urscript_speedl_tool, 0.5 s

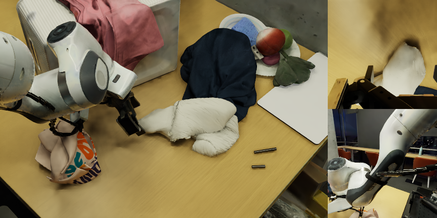R -62 900 721, 42 91 6, -17 1 98, 88. Camera 947, 0 76 64, 100 0 0

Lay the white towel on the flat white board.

speedl(in_tool([0.011, -0.001, 0.025, 0.00, 0.00, 0.00]), a=5)
rq_move(2)
